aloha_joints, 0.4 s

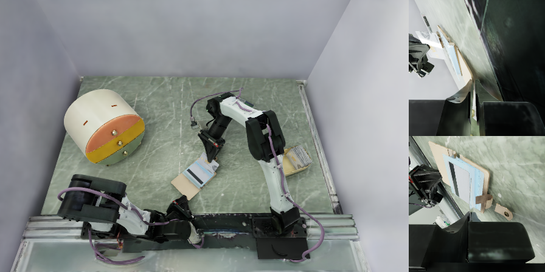R joints 28 135 106 -81 -41 -27, 260 -51 52, -53 47 -71, 51 -48 -71, 1. L joints -98 93 16 27 -45 52, 105 44 11, 64 -55 -54, -39 37 -84, 3. Camera -180 10 948, 52 -4 -85, -1 -100 4
[-1.711, 1.624, 0.281, 0.475, -0.791, 0.916, 0.03, 0.487, 2.359, 1.854, -1.414, -0.723, -0.473, 0.01]

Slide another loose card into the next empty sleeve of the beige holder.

[-1.711, 1.624, 0.281, 0.475, -0.791, 0.916, 0.00, 0.511, 2.365, 1.833, -1.376, -0.726, -0.443, 0.00]
